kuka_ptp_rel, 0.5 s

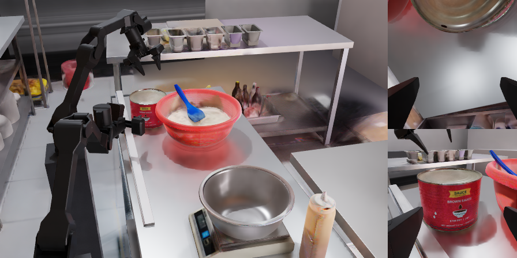R joints 72 138 84 50 17 1, 250 292 117, 58 81 -7, 81 -58 0, 80. L joints 44 129 133 -86 24 166, 380 569 177, 37 -20 -91, -74 52 -42, 80. Camera 142 -1009 802, 23 84 -50, 96 -26 0

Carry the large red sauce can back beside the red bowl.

R: PTP_REL {A1 0.14, A2 -0.80, A3 -1.19, A4 0.40, A5 0.14, A6 0.01}
R: GRIP(79.4)
L: PTP_REL {A1 0.56, A2 -0.66, A3 0.01, A4 0.07, A5 0.30, A6 0.56}
L: GRIP(79.8)
